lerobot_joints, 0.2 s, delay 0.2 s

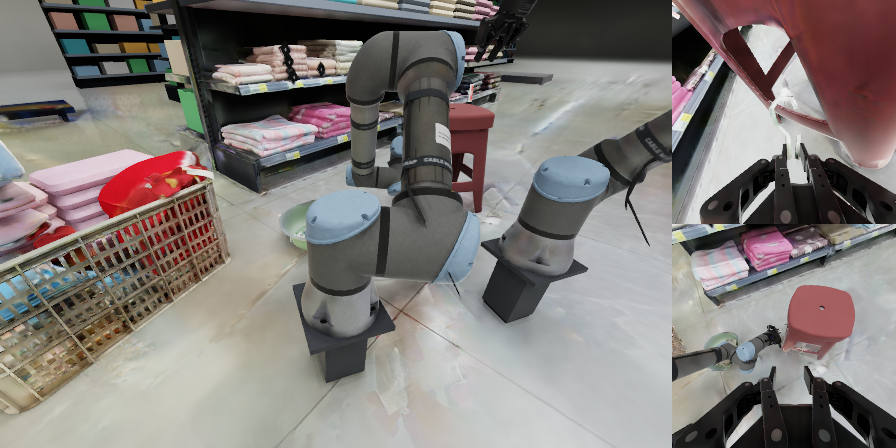R joints -73 -55 -112 -77 83 14, 377 -306 601, 45 1 -89, 2 -100 0, 47. L joints -117 -146 -97 20 85 46, 635 -247 134, 61 -41 -68, -79 -36 -49, 23. Camera -355 377 632, 80 -27 -54, -31 -95 0
{"right_j1.pos": -72.6, "right_j2.pos": -54.6, "right_j3.pos": -112.2, "right_j4.pos": -77.2, "right_j5.pos": 83.0, "right_j6.pos": 14.1, "right_grip.pos": 53, "left_j1.pos": -116.5, "left_j2.pos": -146.0, "left_j3.pos": -97.3, "left_j4.pos": 20.2, "left_j5.pos": 84.9, "left_j6.pos": 46.4, "left_grip.pos": 27}

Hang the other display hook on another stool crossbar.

{"right_j1.pos": -72.6, "right_j2.pos": -54.6, "right_j3.pos": -112.2, "right_j4.pos": -77.2, "right_j5.pos": 83.0, "right_j6.pos": 14.1, "right_grip.pos": 53, "left_j1.pos": -117.5, "left_j2.pos": -148.8, "left_j3.pos": -94.8, "left_j4.pos": 20.5, "left_j5.pos": 85.6, "left_j6.pos": 45.6, "left_grip.pos": 0}
